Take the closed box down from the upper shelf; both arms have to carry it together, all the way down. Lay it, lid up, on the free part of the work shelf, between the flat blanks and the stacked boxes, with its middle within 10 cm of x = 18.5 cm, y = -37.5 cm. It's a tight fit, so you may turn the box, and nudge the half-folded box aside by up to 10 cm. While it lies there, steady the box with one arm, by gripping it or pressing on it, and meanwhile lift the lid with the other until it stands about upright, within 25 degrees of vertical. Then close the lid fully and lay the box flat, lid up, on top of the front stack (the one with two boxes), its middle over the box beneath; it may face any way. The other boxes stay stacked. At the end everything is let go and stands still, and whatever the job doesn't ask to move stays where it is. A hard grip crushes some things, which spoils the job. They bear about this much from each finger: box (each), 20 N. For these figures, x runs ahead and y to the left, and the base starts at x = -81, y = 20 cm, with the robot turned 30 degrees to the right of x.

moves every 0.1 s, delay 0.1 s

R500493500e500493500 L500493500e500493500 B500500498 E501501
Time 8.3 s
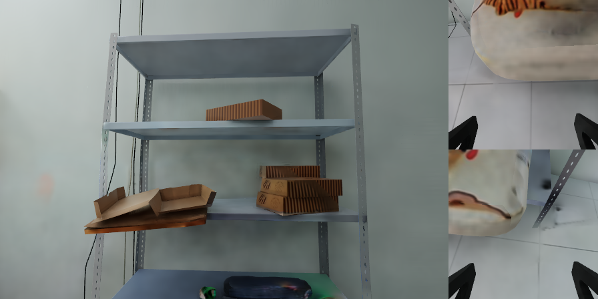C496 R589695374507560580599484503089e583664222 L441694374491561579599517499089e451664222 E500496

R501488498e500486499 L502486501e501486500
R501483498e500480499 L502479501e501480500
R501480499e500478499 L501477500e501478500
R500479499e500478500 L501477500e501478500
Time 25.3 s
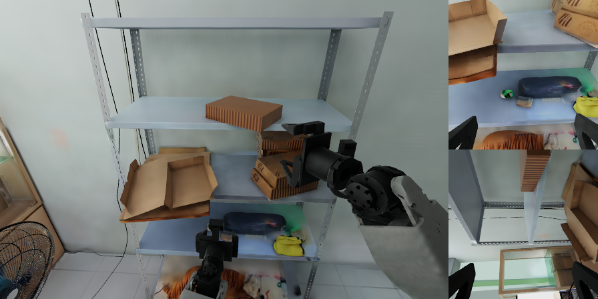C527 R537553370457507590503600493089e615628272 L500650392511525596599500489089e464652236 E500528

B518497498
B519496498
B520495498
B520495498
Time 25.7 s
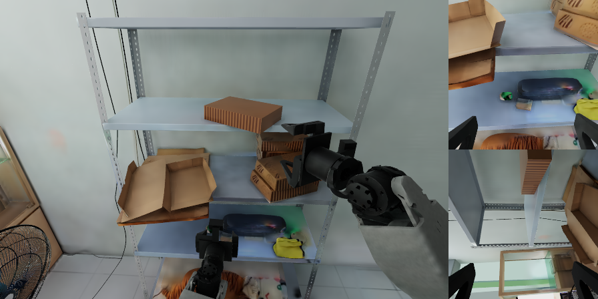C529 R536559366458507591503600493089e613634266 L499656388512525596599500488089e462658232 E500528

B520495498
B520495498
B519495498
B519495498
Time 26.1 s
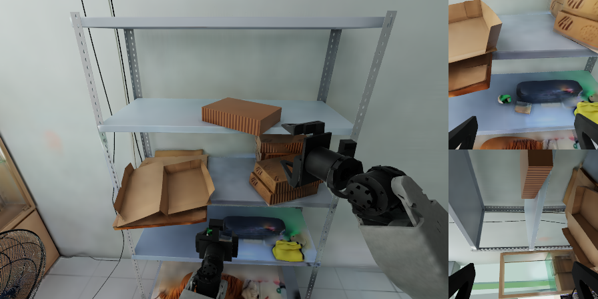C528 R536556365458507590503600493089e614631267 L499653387511525596599500489089e463656231 E500528

B519495498
B519495498
B519495498
B520495498
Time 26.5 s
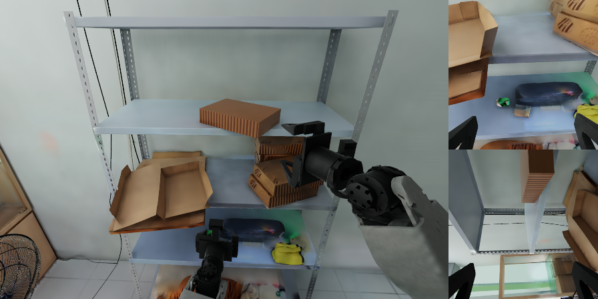C528 R533553366459507591503600493089e610628266 L496650388512525596599500487089e458652233 E500528

B520495498
B520495498
B520495498
B519495498
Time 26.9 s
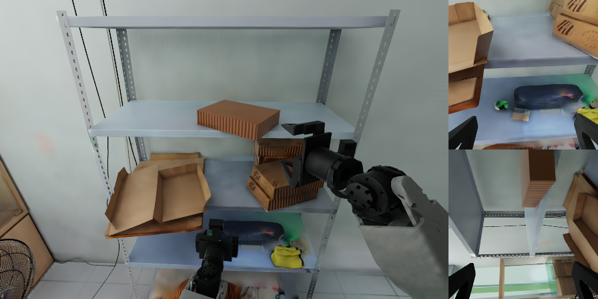C527 R535557371459507591503600493089e612631271 L499653393512525596599500487089e461656237 E500528

B519495498
B519495498
B519495498
B519495498
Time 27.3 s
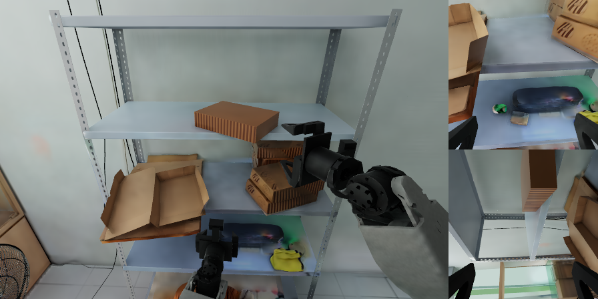C528 R535560368456507590503600493089e615635270 L498657389509525596600500490089e465659232 E500528

B520495498
B520495498
B520495498
B520495498
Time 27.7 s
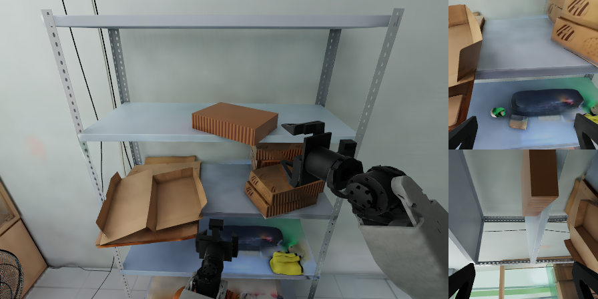C528 R535557368458507590503600493089e613632269 L499654390512525596599500488089e462656234 E500528

B519495498
B519495498
B519495498
B519495498
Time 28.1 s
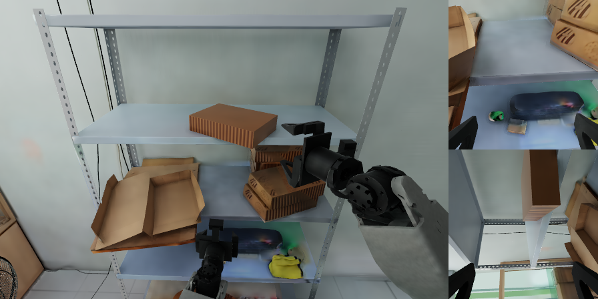C528 R534559369458507591503600493089e611634270 L497656391512525596599500488089e460658235 E500528

B520495498
B520496498
B520496498
B520495498
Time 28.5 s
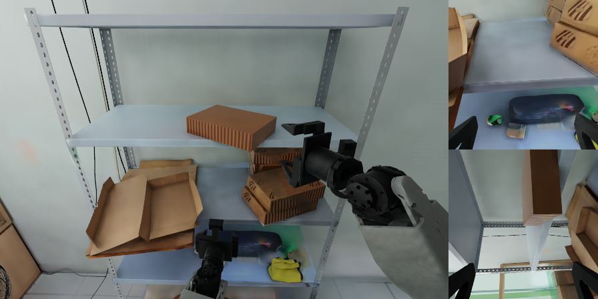C527 R535558369457507590503600493089e614633271 L498655390510525596599500489089e463657234 E500528

B519495498
B519495498
B519495498
B519495498
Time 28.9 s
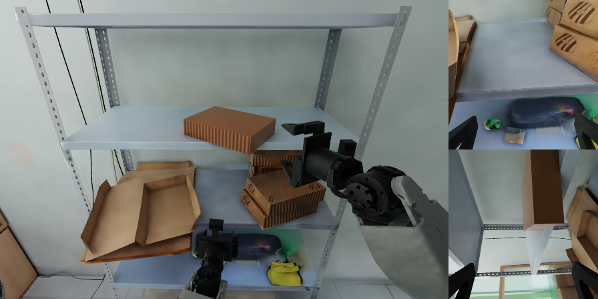C528 R531556370458507591503600493089e608630270 L494652392512525596599500488089e457655236 E500528

B520495498
B520495498
B520495498
B520495498
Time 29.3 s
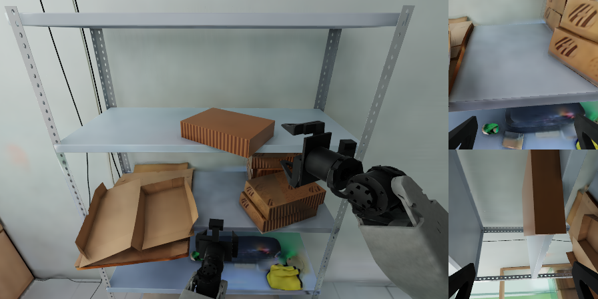C527 R534556369457507590503600493089e612631270 L497653391511525596599500489089e461655235 E500528

B519495498
B519495498
B519495498
B519495498
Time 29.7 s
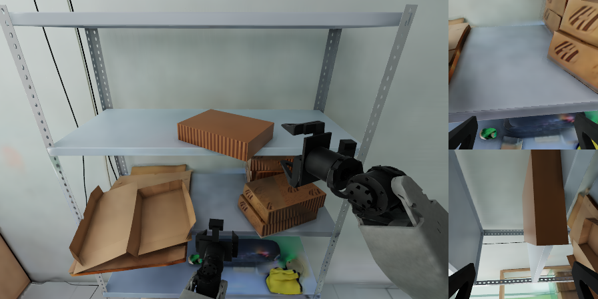C528 R539558365458507590503600493089e617633266 L502655387511525596599500488089e465658231 E500528

B515496498
B510497499
B505498499
hold
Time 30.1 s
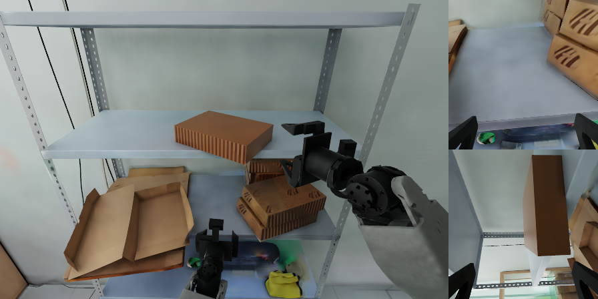C528 R535559367458507591503600493089e613633267 L498655389512525596599500488089e461658233 E500528

hold
hold
L489498503500494501500
L478498508500487501500
L474498509500486500500
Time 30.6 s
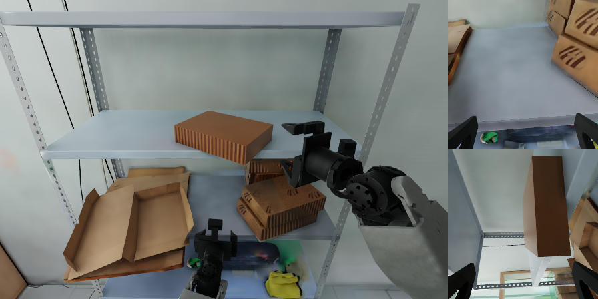C528 R532557368457507590503600493089e611632270 L489655391502525597600501498089e461657234 E500528

Re508493502 L480496509500489499500
Re510492502 L482495505500494500500
L479496502e486499502
L477497501e480499500
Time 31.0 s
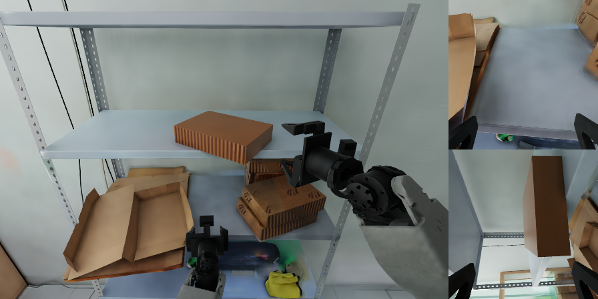C528 R533557368457507590503600493089e613631270 L483654393492525596600500508089e463656235 E500528

L472498501
L472498501
L475498500
Re506494502 L489487490503503504500
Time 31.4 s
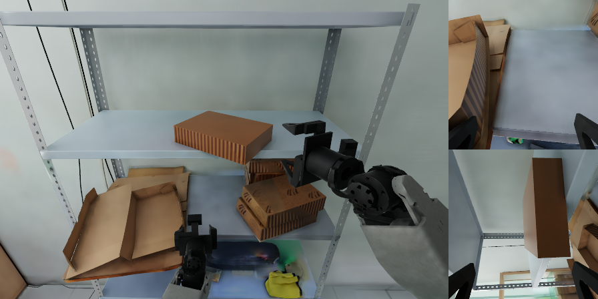C528 R533557368458507590503600493089e613630270 L473653394491525597600501509089e456656235 E500528

Re506494502 L499477480505506509500
L503478478505507510500
R501498501 L503478479505507511500
L500473480505506513500
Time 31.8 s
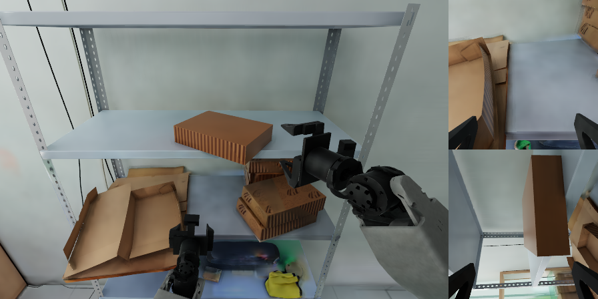C528 R532558368457507590503600493089e614630270 L473644387497517599599512501089e447656231 E500528

L500477483504505511500
L496473487505504511500
L493470489506504514500
L495477491505503511500
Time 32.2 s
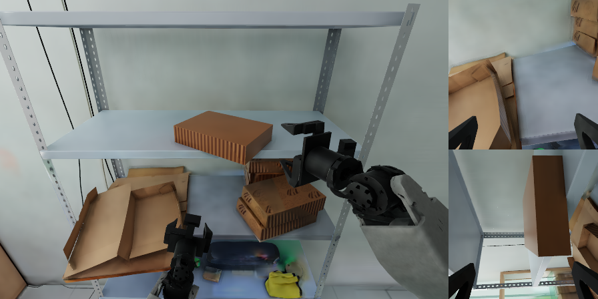C528 R532557368457507590503600493089e614630270 L472633382501509600596528496089e437655228 E500528

L490474493505503512500
L490470492506503514500
L494474493505503511500
L490472493505503511500
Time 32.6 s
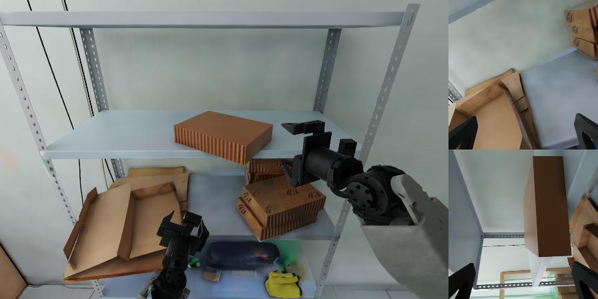C528 R532557368457507590503600493089e615630270 L469623378504502600590543496089e425652228 E500528

L490468493506503514500
L493472494505502512500
L491470495505502512500
L491468494505504514500
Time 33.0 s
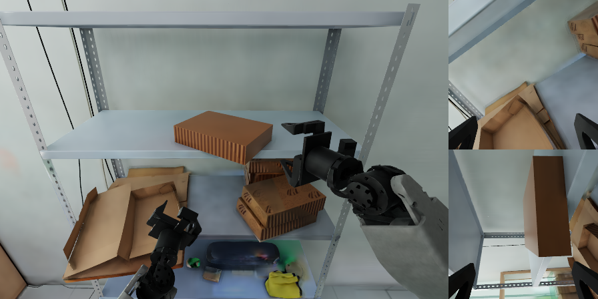C528 R532557368457507590503600493089e615629270 L465614377507497600582556496089e414647229 E500528

Re504496500 L494473494505503511500
Re504496501 L489469495505502512500e474484505
L490467496504503514500
L494473496503503511500
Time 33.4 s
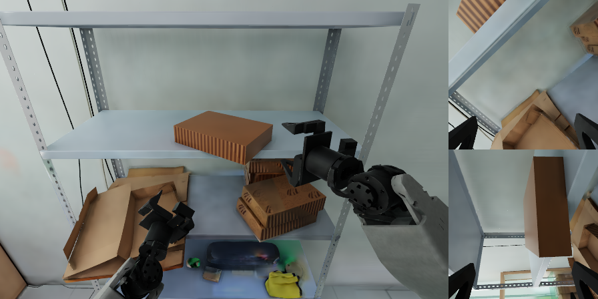C528 R532557368457507590503600494089e616629270 L464604374513494599572569495089e404641231 E500528

L489468497503502512500
L489466498502503515500
L493472498502503512500
L490467499503502513500
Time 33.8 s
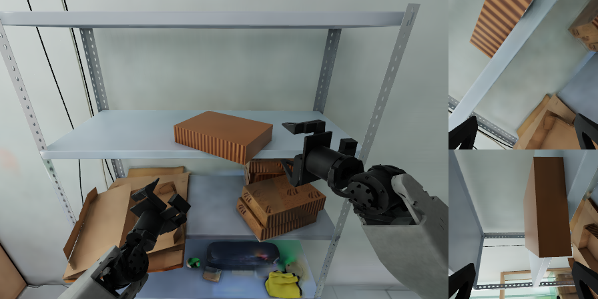C528 R532557368457507590503600494089e616629270 L460592373519493598559581495089e393632234 E500528

L490466499501502514500
L493474499500502512500
L489465500501502513500
L489465502499502515500
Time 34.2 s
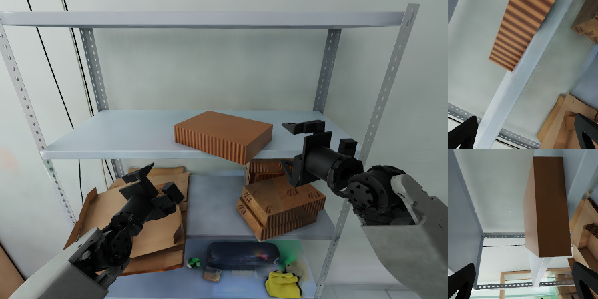C528 R532557368457507590503600493089e616629270 L457583373523496597545589493089e383621239 E500528

L492470502500501512500
L489464502501501513500
L490465503498502514500
L493472502498502512500
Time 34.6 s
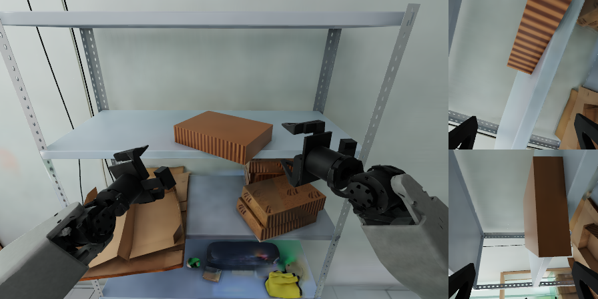C528 R532557368457507590503600494089e616629270 L454574374527506596528595486089e375610243 E500528

L489464506501501512500
L494478505500501508500
L495479508499503510500
L495482506500502508500
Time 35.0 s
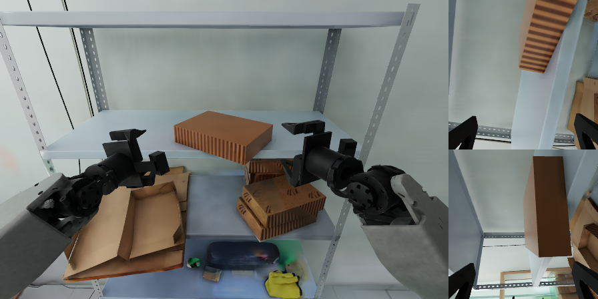C528 R532557368457507590503600493089e616629270 L452563375528509596515598486089e370599248 E500528

L493481514499502509500
L495482513500501506500
L496482518499503507500
L497485513500503505500
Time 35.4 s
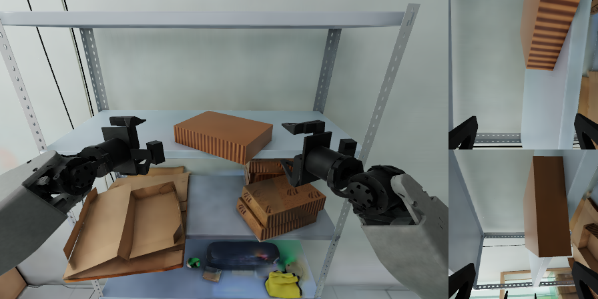C528 R532557368457507590503600493089e616629271 L449558380530514594504599484089e370595253 E500528

R500498501 L499491522499504504500
R500498501 L499493532499505504500
R500498501 L502495533498505504500
L502494534499505503500
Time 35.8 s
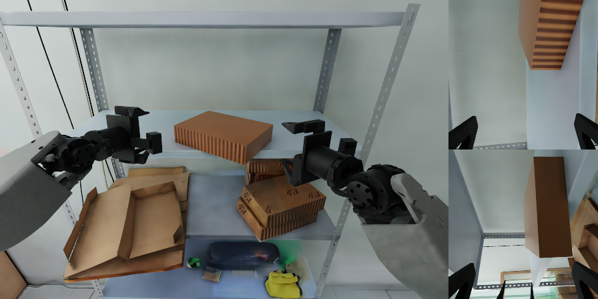C528 R532557368457507590503600494089e616629271 L448558391534519592497598480089e373593260 E500528

R499498501 L504495535500506502500
R499498501 L503498536499506502500
R500498501 L503500526499504501500
L504497521499503501500
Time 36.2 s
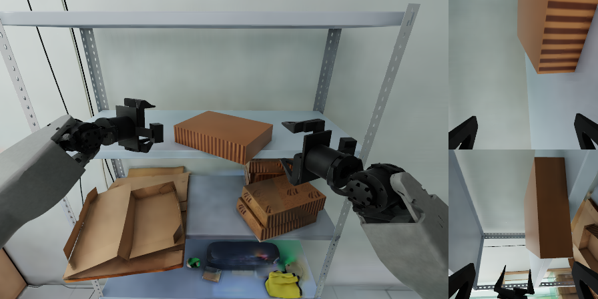C528 R532556369457507590503600494089e616628271 L448558403540522589493598479089e378593269 E500528

R500499501 L504498519499503502500
L503498519499503501500
L503499515500503501500
L503499512
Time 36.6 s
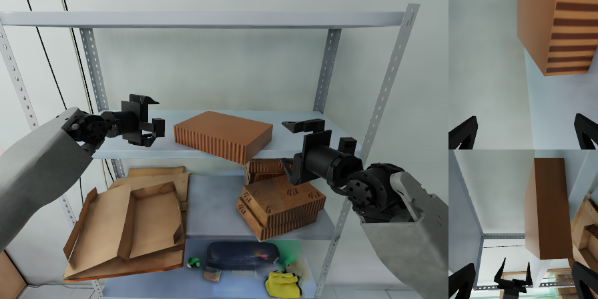C528 R532557369457507590503600494089e616628271 L449557409544523587490597479089e382593274 E500528

R500498500 L503500510
L503499509499501501500
L504500508
L503499508500502501500
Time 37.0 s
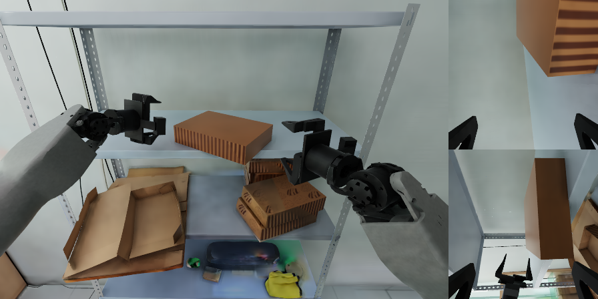C528 R532556369457507590503600494089e616628271 L449558413544524586489597478089e384593277 E500528

L503499508
L503500505
L503500502
L503499501
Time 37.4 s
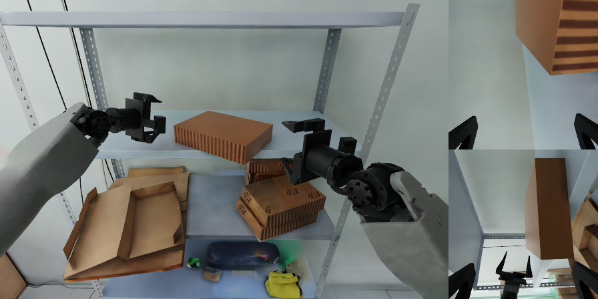C528 R532556369457507590503600494089e616628271 L448558415545525586489597478089e385592279 E500528

L502499501
L503499500
L503499500
hold
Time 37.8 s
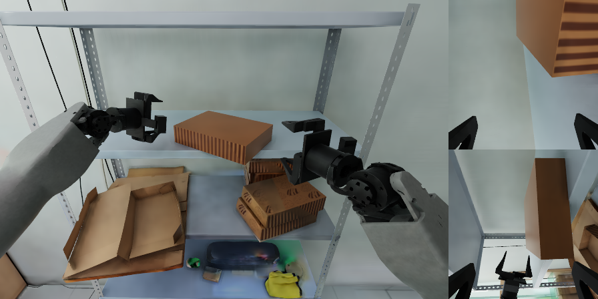C528 R532556369457507590503600494089e616628271 L449558415545524586488597479089e385592279 E500528

hold
hold
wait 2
R492501514 L506501511
R486502527 L514503522
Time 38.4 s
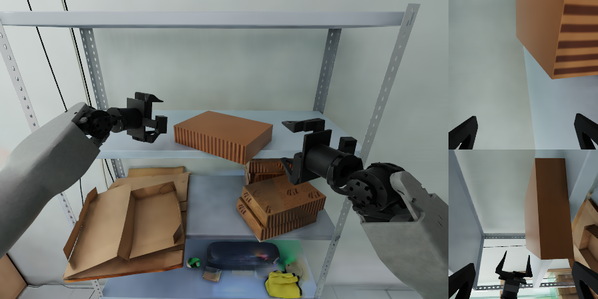C528 R532557370458507590503600493089e614628273 L449558416545525586488597479089e387593281 E500528

R485501525 L516502521
R485498524 L519501520
R483499528 L518500523
R486500525e477499514 L511498521
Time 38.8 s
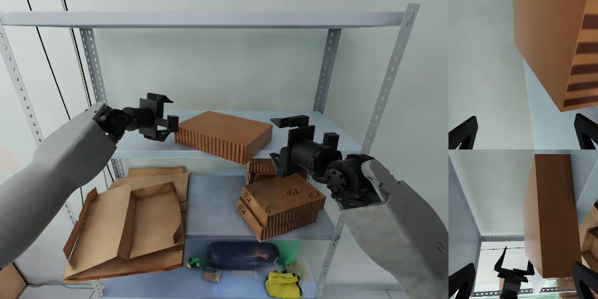C528 R526558381458508590503600493089e609627278 L455561425545526586487597478089e393593287 E500528

R486500519e477501512 L513498513
R484498516 L514499508
R484499516 L511499504
R485497512 L510499499
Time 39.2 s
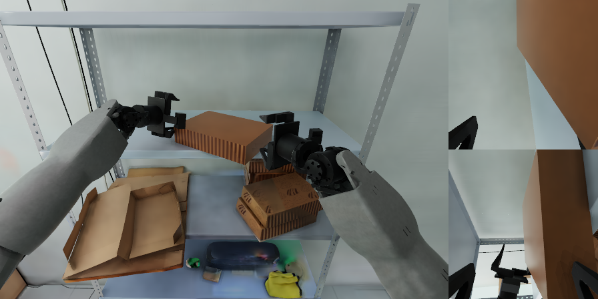C528 R521560389458508590503600492089e602627282 L460561429545525586488597478089e398593291 E500528

R486496508 L509500496
R487497507 L509500495
R498499512 L506500481499495499500
R506499515 L505500466499489499500
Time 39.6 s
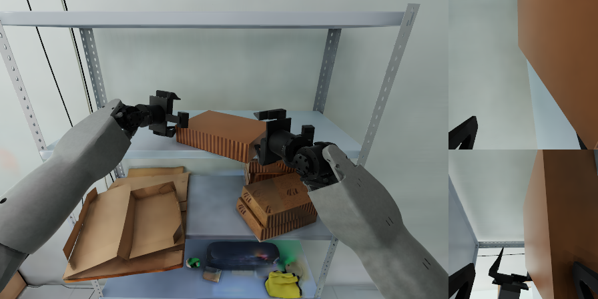C528 R520558393460508591503600493089e599626285 L459559428539524589489597478089e397593290 E500528

R504500510 L509502470500494500500
R504500512500497500500e494500502 L516505470500500500500
R503500515500494500500e491500503 L515506466499500499500
R500500511500495501500 L514504472
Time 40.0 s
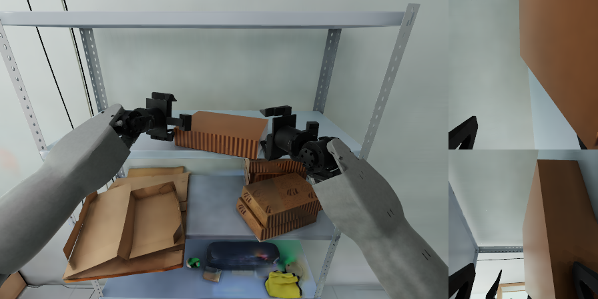C528 R526558400459507591504600494089e599624286 L460559417530524592492597478089e393595285 E500528

R496502514499491500500 L514503472
R495500519498486499500 L514503468
R498498529497482499500e483488517 L520502460
R498498533498482499500e475487520 L525503460499503500500
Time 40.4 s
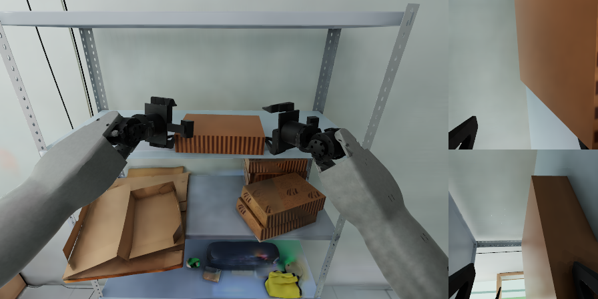C528 R528559409446511583507599492089e597621290 L464559405530524592491597477089e389597280 E500528

R490499534498481500500 L523503465
R483500533498481499500 L521503469
R483496533499481499500e466471530 L527503472
R481494534499482500500e456468532 L531504475e508509501
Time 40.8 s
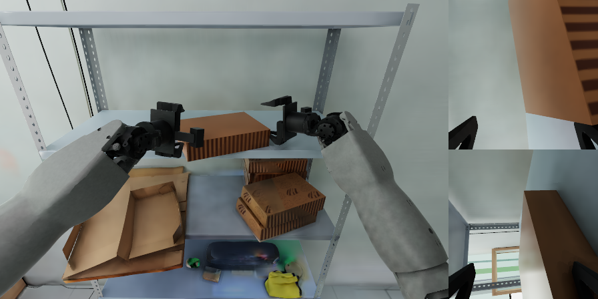C528 R528560423429515569512599491089e590613299 L471559394530524592491597478089e387598277 E500528

R478495521499487501500e459479522 L521503485e507507502
R475498522499489501500 L523502489
R473491523502488502500 L527503488
R478497518500492501500e474475516 L525503489499503499500
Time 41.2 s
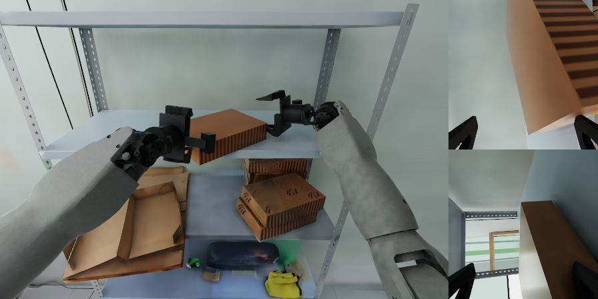C528 R525560434419515557512599491089e579603307 L477560390528524593491597477089e389600278 E500528

R476494518500495500500e470476514 L529502490499504499500
R468492520501495502500 L528502493
R471502515499496501500 L522499496
R470497513501496500500 L526500496
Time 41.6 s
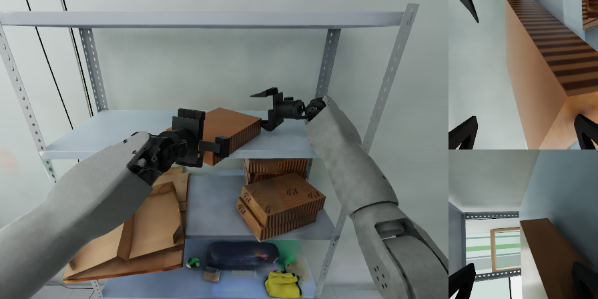C528 R521560443419517556513599490088e572592313 L485560387530526592491597476089e393601282 E500528

R465491517502496501500 L529500498
R468500512500496499500e475474509 L522499499
R481495502500496500500e483485505 L509498488
R493490496502495502500 L495498479
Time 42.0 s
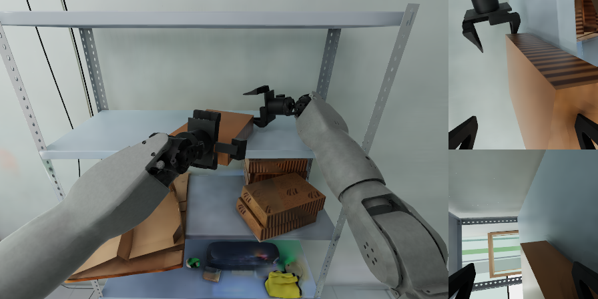C528 R516557449418515556512599492088e567583316 L494561384533527590490596475089e395601284 E500528

R504500499500497500500 L489498474
R515502504 L485501473
R525501496 L479506485502498499500e486510477
R534497488501501500500 L476510496503498499500e488514474
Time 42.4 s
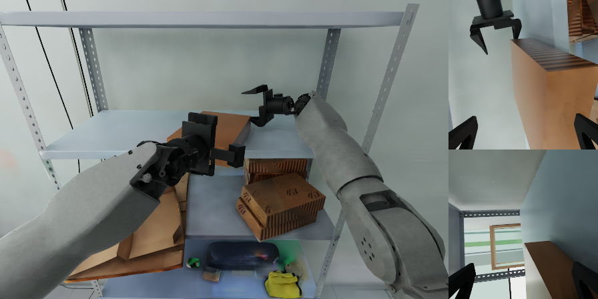C528 R517559448416516552514599491088e568584316 L490559375533523592492597479089e391602279 E500528

R534495486 L478516502502498499500
R521507479500505501500 L483517502501499500500
R507511469500509501500 L485509502
R499508465501508502500e497556474 L486505501501499499500
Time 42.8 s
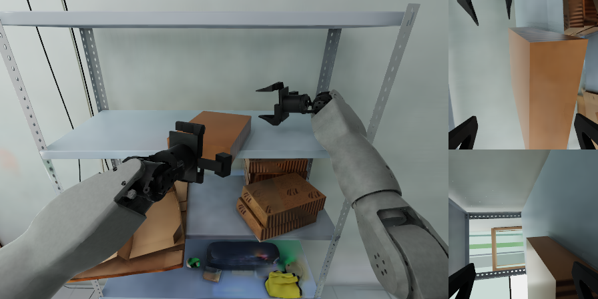C528 R528556441419513558511599493088e573594312 L483563376532519593493598482089e388606272 E500528

R493509461501508501500e493554471 L488505501501499499500
R492506460501509502500 L489506501
R490506461502509501500 L490507501501499500500
R490506462502509501500 L489504501502499500495
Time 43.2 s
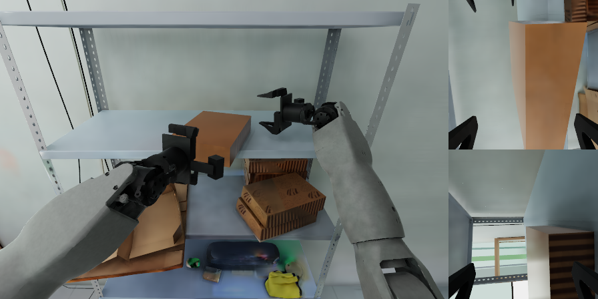C528 R525557427427510567509599494088e571612302 L480564376531516594494599485089e386607268 E500528

R491506462501509501500 L489505501501499500495
R491505462501509502500 L489506501500499500500
R490505461501509502500 L489505501501499499500
R489505461501509502500e504528471 L489505501
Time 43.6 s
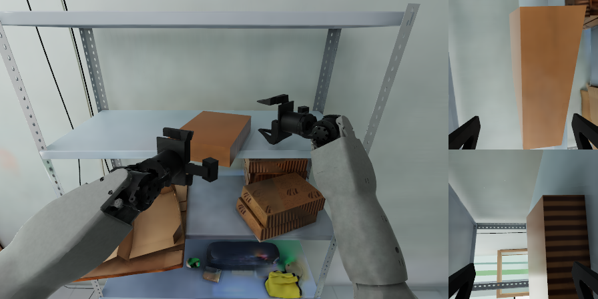C528 R523557413437508577506600495088e569625291 L476565377530514594495599487084e384607265 E500528

R489505461501509501500e510525473 L489506501501499500500
R492505462502509500500 L489506502
R500504464502510501500 L488505502501499499500
R495506464501509501500e507519474 L488505502501499499500
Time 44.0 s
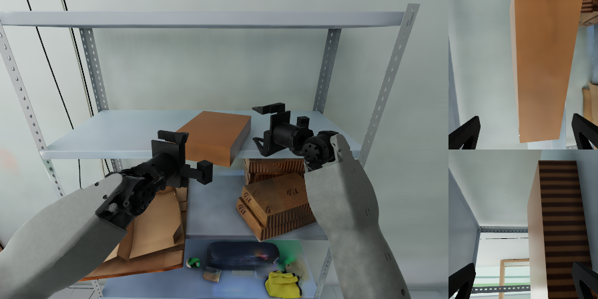C528 R520558398447504585503600497088e569634282 L473567377530511595496599489084e383608262 E500528

R487509464501508501500e507518475 L488507501501499499500
R484511465502508500500 L488507501501499500500
R491510469502509501500 L488506501
R486513470501508501496 L487506502501499500500
